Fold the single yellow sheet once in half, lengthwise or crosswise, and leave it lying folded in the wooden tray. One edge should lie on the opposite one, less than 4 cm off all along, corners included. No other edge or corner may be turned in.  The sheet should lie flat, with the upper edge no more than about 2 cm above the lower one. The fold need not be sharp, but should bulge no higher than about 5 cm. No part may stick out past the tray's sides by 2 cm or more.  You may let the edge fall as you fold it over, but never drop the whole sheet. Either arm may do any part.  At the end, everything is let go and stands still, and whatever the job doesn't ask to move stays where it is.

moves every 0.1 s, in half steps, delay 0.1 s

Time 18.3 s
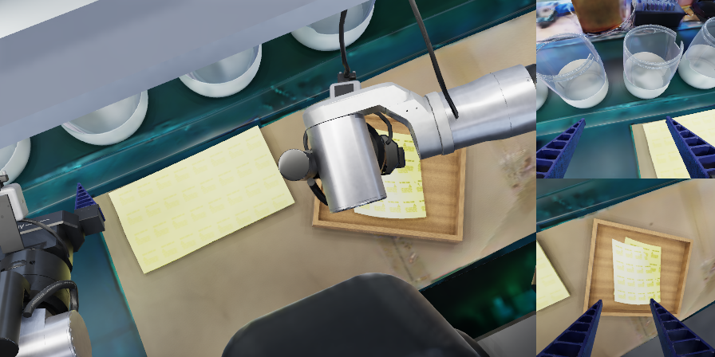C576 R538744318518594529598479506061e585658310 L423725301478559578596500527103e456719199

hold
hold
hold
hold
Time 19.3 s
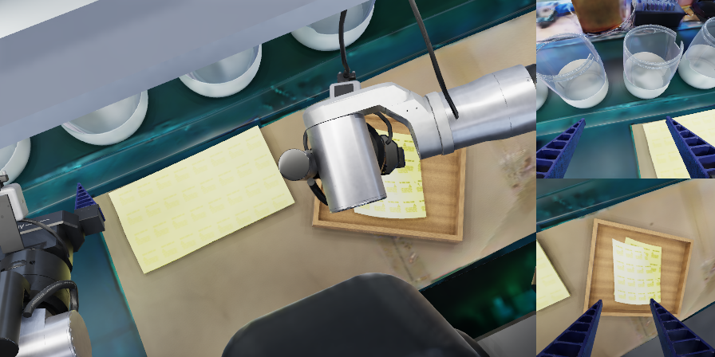C576 R538744318518594529598479506061e585658310 L423725301478559578596500527103e456719199

done
